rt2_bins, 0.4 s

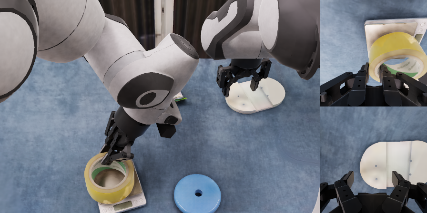R 611 -235 54, 0 0 -100, 28 -96 0, 71. L 383 100 82, -14 51 -85, -97 -25 1, 18. Camera -136 -17 835, 66 0 -75, 0 -100 0

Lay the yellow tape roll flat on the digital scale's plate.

0 128 128 128 128 128 128 42 128 128 128 128 129 128 255
